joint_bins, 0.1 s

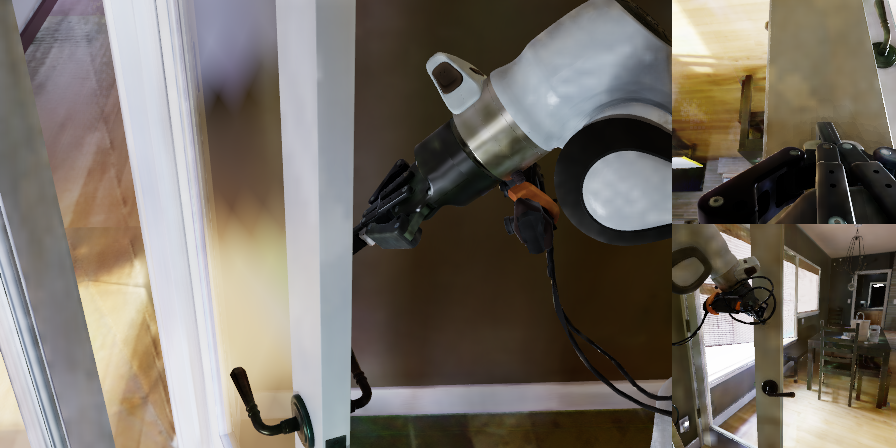R joints 5 -66 -31 -158 -11 137 -24, 369 -137 461, 69 12 -72, -18 98 -1, 0. Camera 212 524 976, 21 -78 -59, -97 -26 0

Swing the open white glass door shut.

134 141 131 133 130 137 133 0
